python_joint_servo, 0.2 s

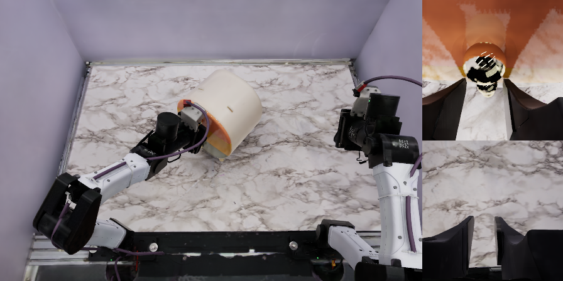R joints -7 56 68 -57 -2 -2, 250 -329 249, 69 -5 -72, -7 -100 0, 26. L joints -32 79 40 15 8 3, 333 73 137, 69 -60 -42, -65 -76 1, 46. Camera -164 38 965, 49 0 -87, -1 -100 0
right.servo_j([-0.122, 0.986, 1.182, -0.990, -0.029, -0.034])
right.gripper.move(0.026)
left.servo_j([-0.565, 1.387, 0.696, 0.261, 0.143, 0.044])
left.gripper.move(0.046)

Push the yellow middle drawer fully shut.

left.servo_j([-0.567, 1.388, 0.702, 0.287, 0.141, 0.042])
left.gripper.move(0.047)
